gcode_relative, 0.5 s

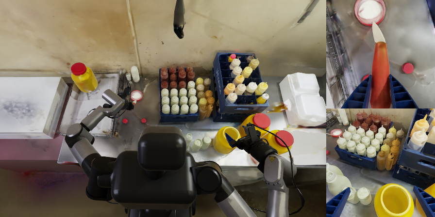R 243 -421 401, 76 29 -59, 38 -92 3, 102. L 512 213 180, 35 -13 -93, -24 -97 4, 27. Camera -106 -34 1343, 46 0 -89, 0 -100 0

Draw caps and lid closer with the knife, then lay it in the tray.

T2 G91 G1 X-73.2 Y-1.2 Z-2.3 A0.0 B0.0 C0.0 S0.0
